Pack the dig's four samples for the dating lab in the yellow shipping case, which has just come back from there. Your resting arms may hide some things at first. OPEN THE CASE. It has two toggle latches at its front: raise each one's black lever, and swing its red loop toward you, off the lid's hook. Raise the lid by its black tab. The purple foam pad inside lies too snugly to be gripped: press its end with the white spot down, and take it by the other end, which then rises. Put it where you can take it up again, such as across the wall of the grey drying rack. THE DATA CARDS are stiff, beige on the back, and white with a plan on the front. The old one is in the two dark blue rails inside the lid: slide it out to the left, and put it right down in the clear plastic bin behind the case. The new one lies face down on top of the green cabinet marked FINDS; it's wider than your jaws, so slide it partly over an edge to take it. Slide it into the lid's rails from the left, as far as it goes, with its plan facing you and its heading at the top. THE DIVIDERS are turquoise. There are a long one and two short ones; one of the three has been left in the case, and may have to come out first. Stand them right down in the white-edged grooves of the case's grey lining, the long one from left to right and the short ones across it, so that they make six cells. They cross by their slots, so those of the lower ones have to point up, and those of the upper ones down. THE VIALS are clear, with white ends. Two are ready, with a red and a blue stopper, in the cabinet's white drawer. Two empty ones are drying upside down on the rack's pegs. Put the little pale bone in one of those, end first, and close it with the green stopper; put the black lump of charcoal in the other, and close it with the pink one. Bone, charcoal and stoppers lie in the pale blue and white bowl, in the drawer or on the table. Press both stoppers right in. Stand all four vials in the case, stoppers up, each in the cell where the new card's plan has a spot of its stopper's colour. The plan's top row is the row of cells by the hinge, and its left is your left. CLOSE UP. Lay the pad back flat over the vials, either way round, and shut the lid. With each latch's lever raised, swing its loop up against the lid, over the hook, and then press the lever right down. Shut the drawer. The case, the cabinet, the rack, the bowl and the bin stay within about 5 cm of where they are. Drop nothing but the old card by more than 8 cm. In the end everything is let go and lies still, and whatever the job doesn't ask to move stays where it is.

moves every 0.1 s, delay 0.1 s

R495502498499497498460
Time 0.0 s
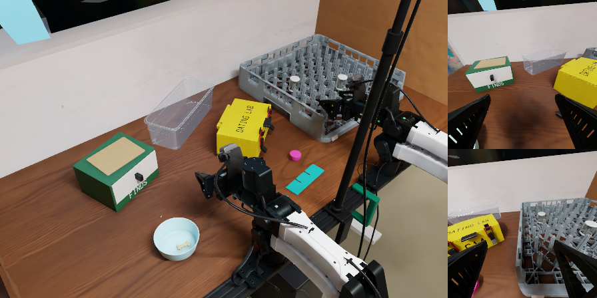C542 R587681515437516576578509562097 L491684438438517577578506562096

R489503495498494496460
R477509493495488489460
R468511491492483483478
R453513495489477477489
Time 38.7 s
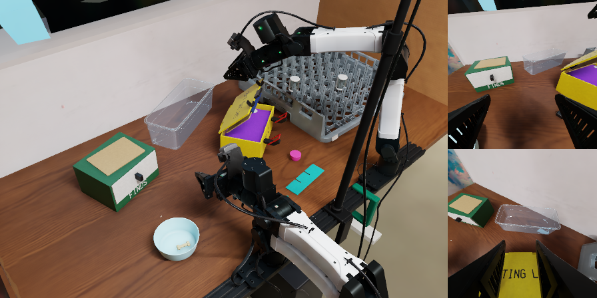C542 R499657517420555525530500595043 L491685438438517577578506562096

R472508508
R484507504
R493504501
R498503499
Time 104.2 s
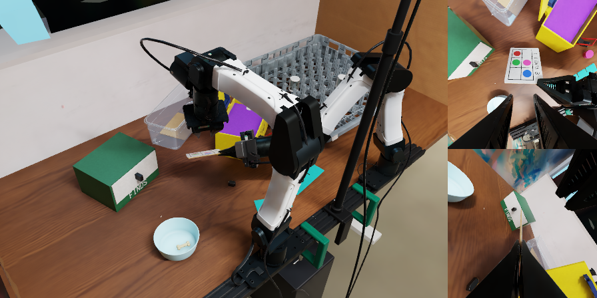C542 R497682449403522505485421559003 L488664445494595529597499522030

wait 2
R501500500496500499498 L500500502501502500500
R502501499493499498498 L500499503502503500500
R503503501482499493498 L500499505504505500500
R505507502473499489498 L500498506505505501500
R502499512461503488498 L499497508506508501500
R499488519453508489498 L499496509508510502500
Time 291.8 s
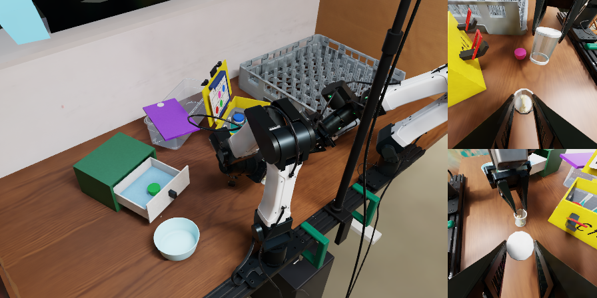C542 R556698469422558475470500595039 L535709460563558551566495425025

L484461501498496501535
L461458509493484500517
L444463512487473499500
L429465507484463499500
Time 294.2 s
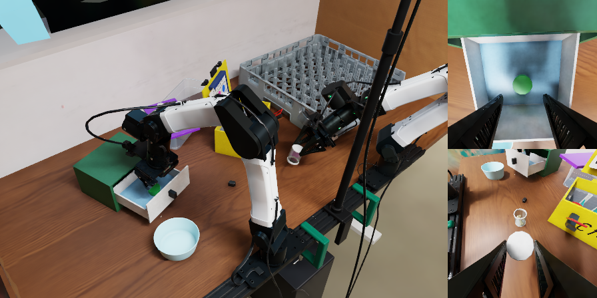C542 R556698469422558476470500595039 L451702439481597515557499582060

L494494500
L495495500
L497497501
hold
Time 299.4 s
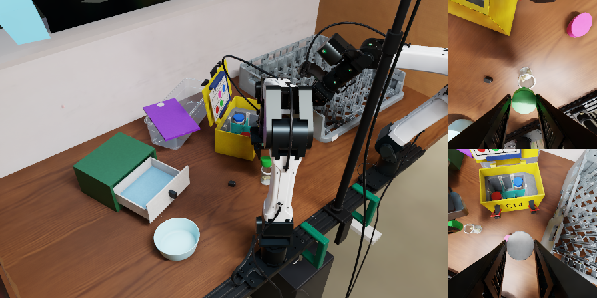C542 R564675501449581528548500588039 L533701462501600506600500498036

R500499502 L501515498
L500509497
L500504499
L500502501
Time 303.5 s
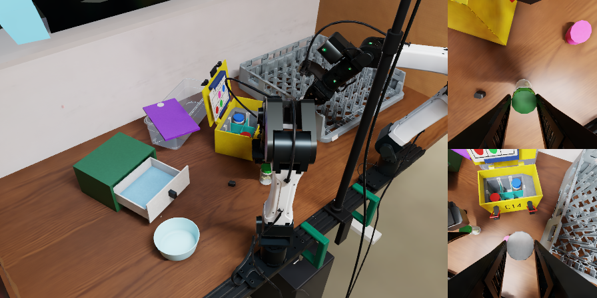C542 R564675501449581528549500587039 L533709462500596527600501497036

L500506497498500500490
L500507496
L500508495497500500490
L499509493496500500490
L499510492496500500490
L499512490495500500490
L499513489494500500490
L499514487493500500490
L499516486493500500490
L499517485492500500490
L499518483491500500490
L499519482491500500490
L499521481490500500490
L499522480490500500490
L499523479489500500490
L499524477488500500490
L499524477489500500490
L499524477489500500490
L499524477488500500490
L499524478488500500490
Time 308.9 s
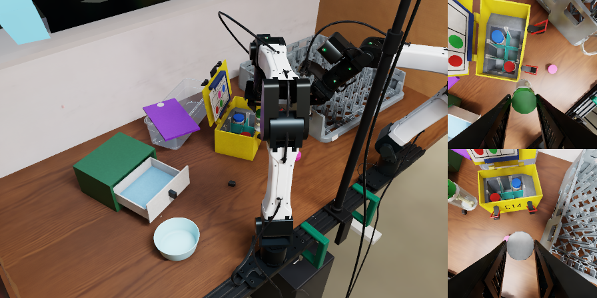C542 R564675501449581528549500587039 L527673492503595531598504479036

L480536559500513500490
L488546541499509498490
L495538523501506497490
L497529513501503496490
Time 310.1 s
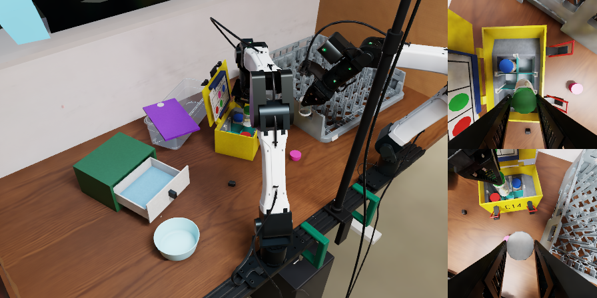C542 R564675501449581528549500587039 L521688509506595532595505468036

L501507500
L501503500
hold
hold
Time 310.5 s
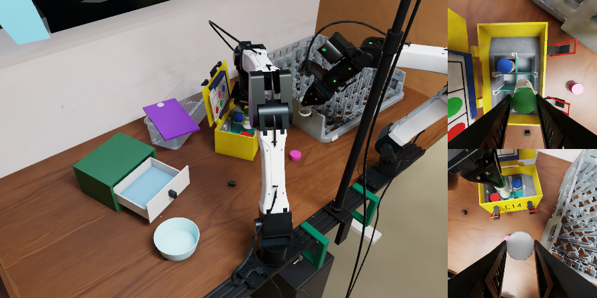C542 R564675501449581528549500587039 L522690508508595530595503467036

hold
L500503501
L500506501499500500490
L500507500
L501508500497500500490
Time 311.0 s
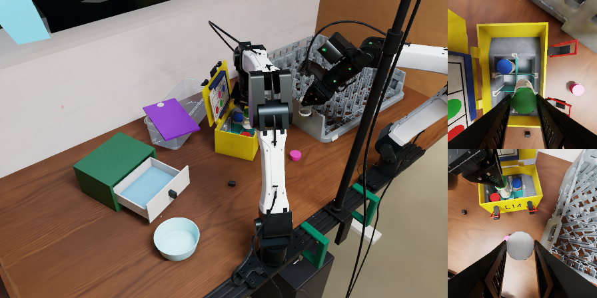C542 R564675501449581528549500587039 L522691509508595530594503467036

L501509500
L501508501
L502506501498500500490
L502507501
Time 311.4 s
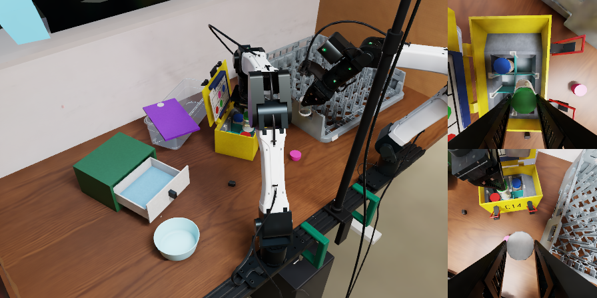C542 R564675501449581528549500587039 L522694509508596528595502467036

L503508501498501500490
L503507501
L503507501498501500490
L504507501
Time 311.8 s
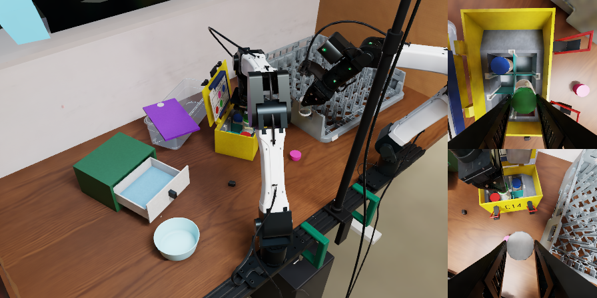C542 R564675501449581528549500587039 L521696509508596526594501467036

L504508501
L504508500498501500490
L504508500
L504509500
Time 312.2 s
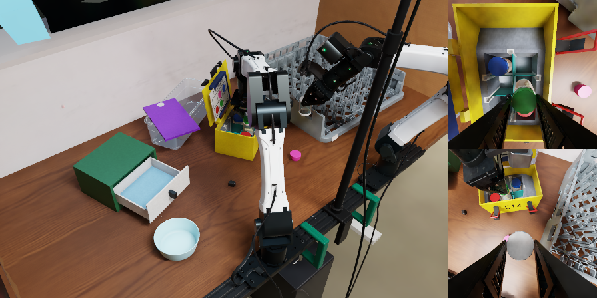C542 R564675501449581528549500587039 L522699509509596525594500467036

L504510500
L504510500
L504510500499501501490
L503510500
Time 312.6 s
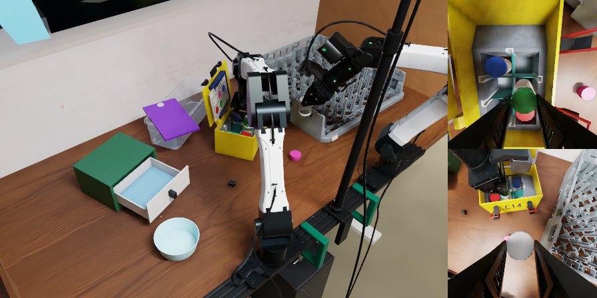C542 R564675501449581528549500587039 L522701509509596525594500467036

L503509500
L503510500
L503510500
L503510500
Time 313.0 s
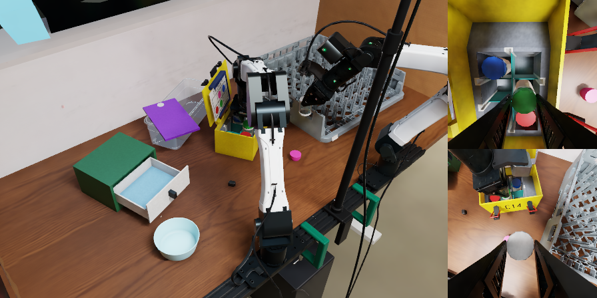C542 R564675501449581528549500587039 L522704510509596525594500467036

L503507499
L503504499
L503502500
L503501500
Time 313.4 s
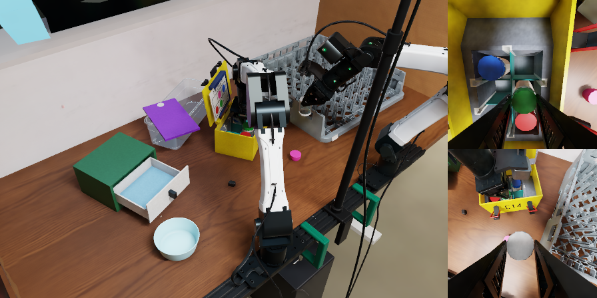C542 R564675501449581528549500587039 L522706510509597524594500467036

L503501500
L502501500
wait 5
R498499498499503503490 L501500500500500501514
R496499497497506506490 L501500500500500501512
R490497494493512515490 L501500500500500501510
R487497490489518523490 L502500500
R486496484482522530490 L502492500
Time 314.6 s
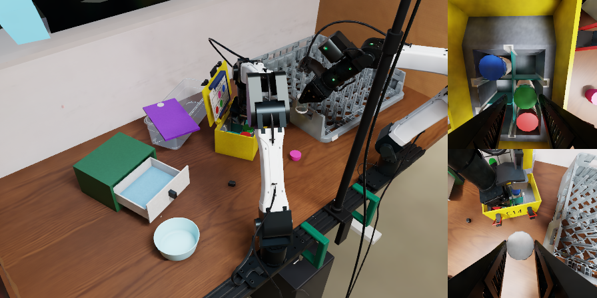C542 R561672502440573532556510582039 L521706510507597524594501467047

R486495482476525535490 L502484500
R487491482470524537490 L501467498
R490491482466523538490 L500451500
R492490485463520538490 L501447506508491492519
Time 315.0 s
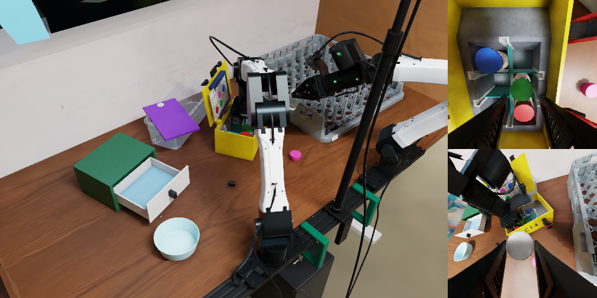C542 R554665497420549534558551564039 L522701506507598518594499467047

R495490486461518538490 L503449509513481485519
R499490490459515537490 L509444501515472474509
R501490492458512537490 L512434492515465466500
R505487495458508537490 L514423480514463459500
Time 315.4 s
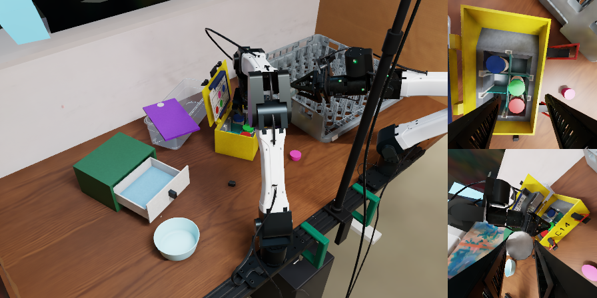C542 R552657494409523533535586536039 L524692508516594529598489481065

R507487495458505537490 L518417475513464455500
R509487494461501534490 L522414470512467451500
R510488494464498531490 L523413467511469449500
R509493496472497523490 L525417460507474446500
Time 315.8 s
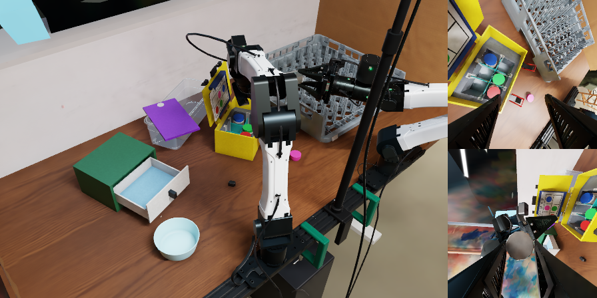C542 R555645492406489533488599497039 L530667501538573557584447511065

R507500497478497515490 L527420454505479444500
R504507498486498507490 L527433452501487447500
R502508499491499503490 L526445451497494451500
R501509499495500501490 L521463460495499462500
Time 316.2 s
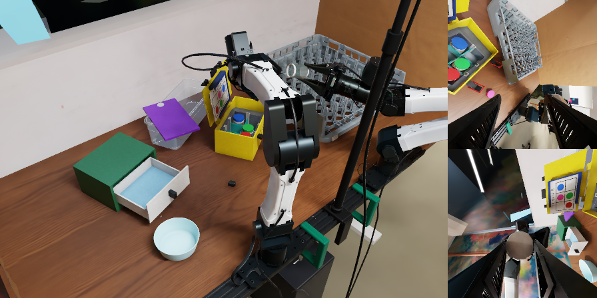C542 R557642492407483533475595481039 L537646488555545570547414518065

R501509499 L516475469495501471500
R500509499 L514486485496501482500
R501510499 L513492497498501489500
R500508499 L516497507499500494500
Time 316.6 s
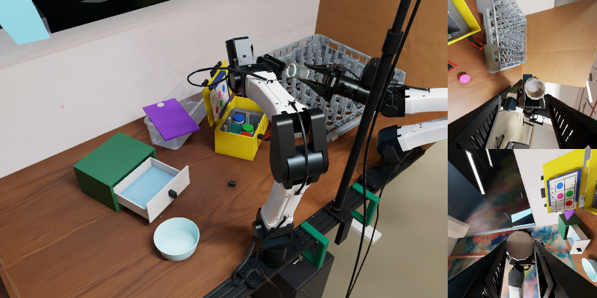C542 R557644492407483533475594479039 L541642484563534569528406521065

R500504499 L520502512499500496500
R500501500 L517507514498499497500
L512510515496498497500
L505507509497497498500
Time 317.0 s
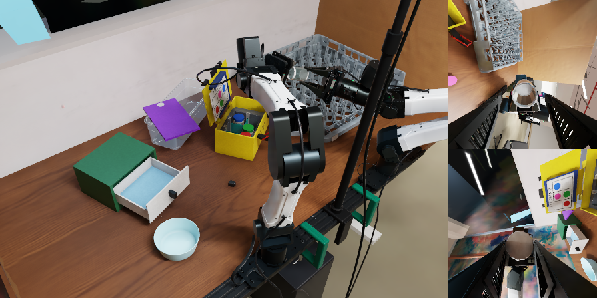C542 R557645491407483533475594478039 L548642488566532568526405519065

L501503504498497499500
L498500501499497499500
L498499500
L498499499
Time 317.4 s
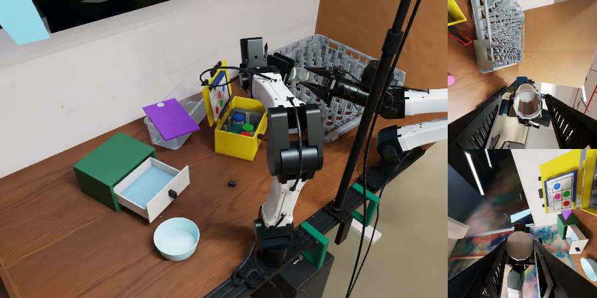C542 R557645491407483533475594478039 L548643490566532568524405522065

L498499499
L498498499
L499497499
L499497499
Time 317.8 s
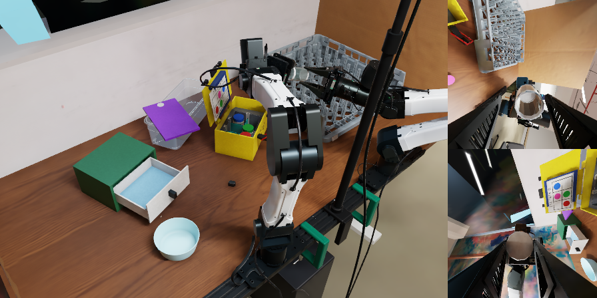C542 R557645491407483533475594478039 L548644490565533568524406523065

L499496499
L500494499
L500495499
L500495500
L500495500501500501460
L501495500501500501460
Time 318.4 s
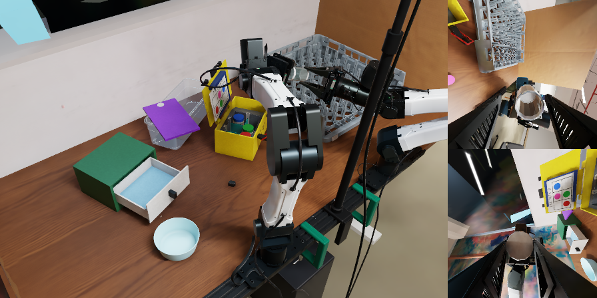C542 R557645491407484533476594478039 L548644490565533569523405523045

L500495499501500501460
R501496500 L501495499501500500462
R501496500 L501495499501501500462
R501496501 L501496499501501500462
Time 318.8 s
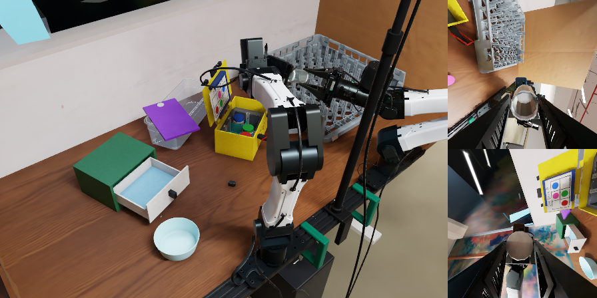C542 R556646491407484533476595478039 L548644490565533569524405523039

R501496501 L500496500
R501496501 L500496500
R501496501 L500496500
R501496501 L500496500
R501497501 L500496500
R501497501 L501496500
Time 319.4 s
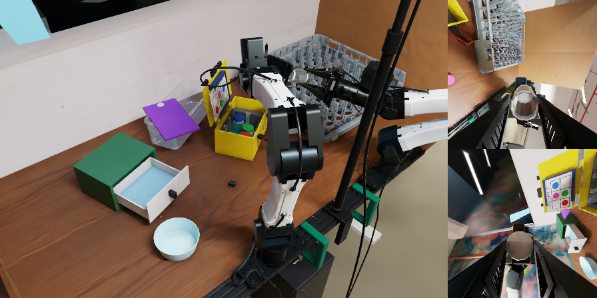C542 R556646491407484533476594478039 L548644490565533569524406523039

R501497501 L501497500
R500498501 L501497500
R500498501 L501498500
L501498499
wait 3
R500500500500500500522
R499500500500500500522
R499500500500500500519
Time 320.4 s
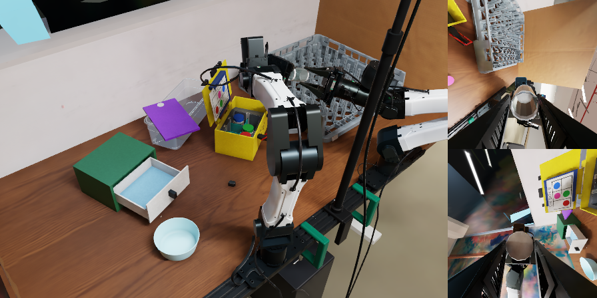C542 R557645492407483534475594479059 L549643489566532568524405522039

hold
R504503496 L494499497
R510504494 L490497492
R514513488504498494500 L480496481501499503490
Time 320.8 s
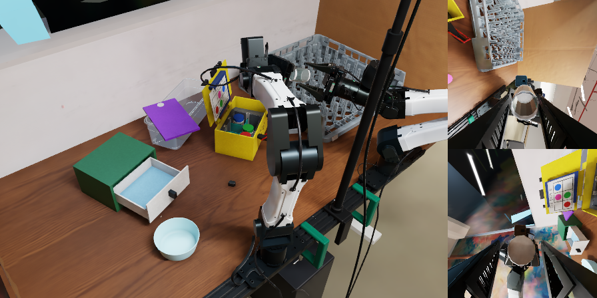C542 R558644491408482534474594479059 L549643488567533567523405523039

R513523484509497489500 L473494474502499505490
R501542481518495477500 L480524478506502520490
R491556481525495468500 L490554487509506535490
R488565483530494461500 L492584490506508547490
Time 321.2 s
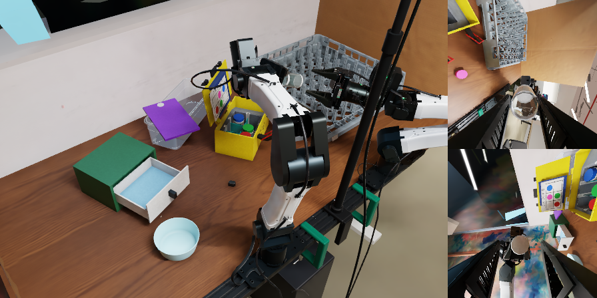C542 R560652486404496529493599489059 L543645480563538568535408518039

R490565486533493460500 L488604490500507553490
R496560492534492461500 L481606484496508557490
R500554494535491462500 L474603479493508560490
R504552498535490462500 L468598469489509560490
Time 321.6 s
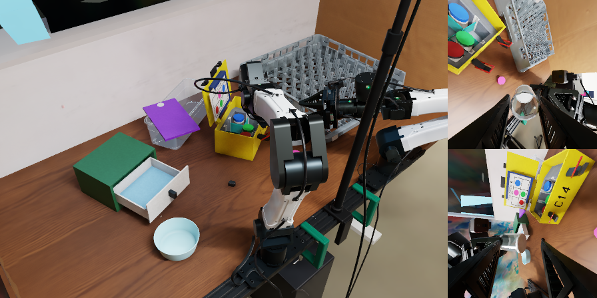C542 R558674481409532525537591520059 L542674476544566561576437513039

R506552500535488462500 L464595462486511560490
R510550504534487462500 L465583459485511553490
R513549504534485462500 L467572459485512547490
R516545505533483463500 L473555473490508533490
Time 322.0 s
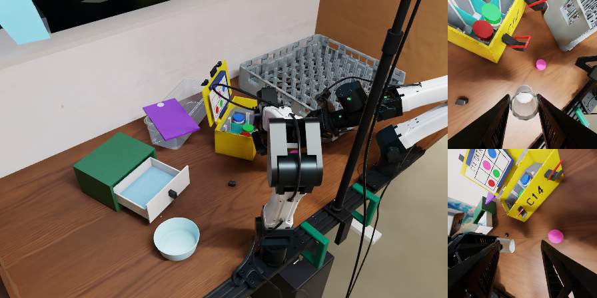C542 R559690481423557528563561547059 L538697466517586549597477506039

R518542506532482463500 L478544484493503522490
R515538509528483467500 L484539489494500513490
R510535510525484472500 L488539487494499509490
R503528511517489482500 L491532486494499507490
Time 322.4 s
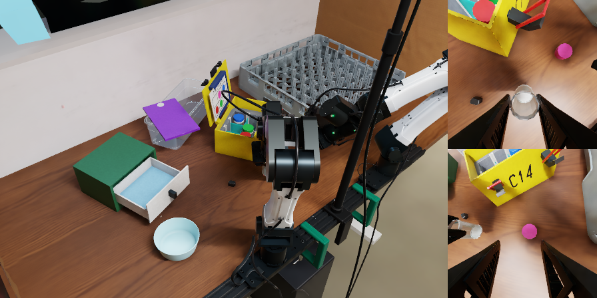C542 R564707482447576537568512572059 L534708464503588547600496501039

R497521511510493491500 L492525485493499506490
R501514508505496495500 L493519487494499505490
R507513506503498494500 L493517488494498505490
R509511503502499495500 L493517488494498505490
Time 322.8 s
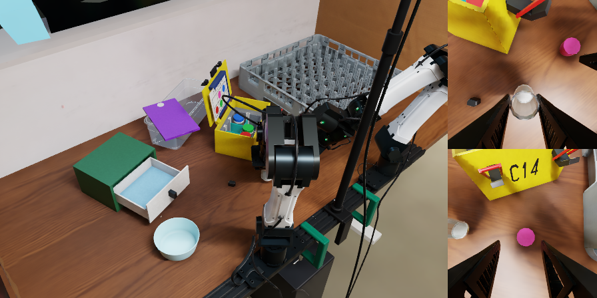C542 R561710484448575540563503577059 L534710463503589546600497500039

R509510502501500496500 L493517488494498505490
R509509502500500497500 L494514490496498504490
R509509502 L496508494498499503490
R508508501 L498503498
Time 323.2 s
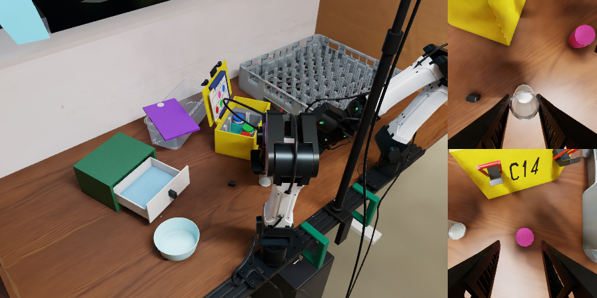C542 R562711485449576540563501578059 L532714461499591542600501502039

R507507500
R504504500
R503503500
hold
